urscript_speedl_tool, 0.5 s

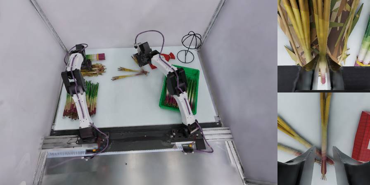R 14 892 709, -32 77 55, 87 0 50, 34. L -396 935 694, -19 95 23, -4 -25 97, 12. Camera 963, -1 89 45, 100 1 0

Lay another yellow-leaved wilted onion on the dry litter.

speedl(in_tool([-0.045, -0.001, 0.032, -0.02, -0.11, 0.03]), a=5) # right
rq_move(178) # right
speedl(in_tool([0.006, -0.004, -0.024, -0.01, 0.01, -0.01]), a=5) # left
rq_move(198) # left
